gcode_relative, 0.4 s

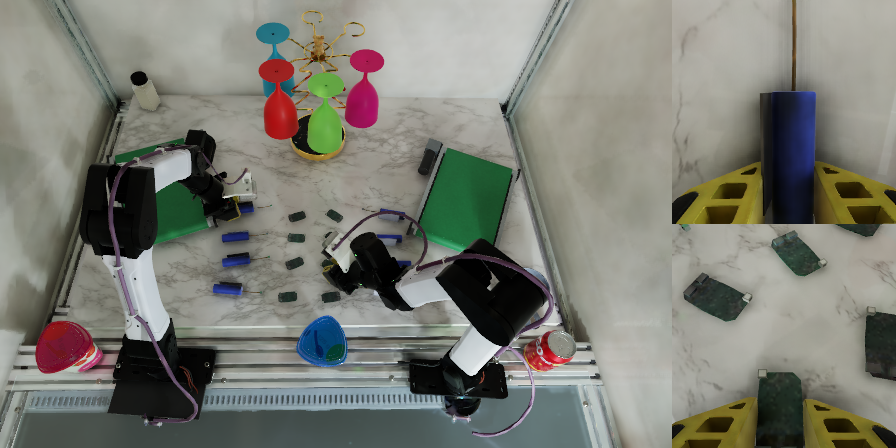R 241 -30 12, 42 62 -66, 83 -56 0, 23. L 382 220 13, 8 -39 -92, -98 -22 1, 22. Camera -175 -30 946, 49 0 -87, 4 -100 3

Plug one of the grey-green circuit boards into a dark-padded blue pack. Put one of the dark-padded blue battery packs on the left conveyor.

T1 G91 G1 X7.9 Y9.3 Z58.3 A2.8 B-2.8 C1.7 S0.0
T2 G91 G1 X6.4 Y-2.0 Z70.1 A-0.4 B-2.0 C-2.2 S0.0
